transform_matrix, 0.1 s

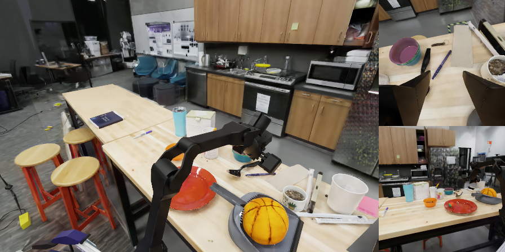R 512 -68 151, 69 0 -73, -17 -97 -16, 52. Camera -121 -329 613, 63 64 -44, 70 -71 -4
matrix: 0.707 -0.170 0.686 0.512 -0.236 -0.972 0.002 -0.068 0.666 -0.164 -0.728 0.151; gripper: 0.052

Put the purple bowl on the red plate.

matrix: 0.641 -0.174 0.747 0.561 -0.277 -0.961 0.014 -0.034 0.716 -0.216 -0.664 0.142; gripper: 0.046
